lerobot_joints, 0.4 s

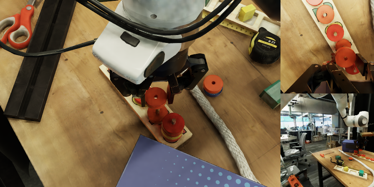R joints -3 45 1 -84 2 130 -59, 725 -22 84, 1 2 -100, -82 57 0, 36. Camera 911 149 571, -31 -35 -88, -75 66 0
{"j1.pos": -3.1, "j2.pos": 45.1, "j3.pos": 1.0, "j4.pos": -83.6, "j5.pos": 1.8, "j6.pos": 129.6, "j7.pos": -59.2, "grip.pos": 43}

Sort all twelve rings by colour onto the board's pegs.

{"j1.pos": -1.5, "j2.pos": 46.1, "j3.pos": 0.0, "j4.pos": -83.5, "j5.pos": 1.0, "j6.pos": 129.6, "j7.pos": -56.6, "grip.pos": 0}
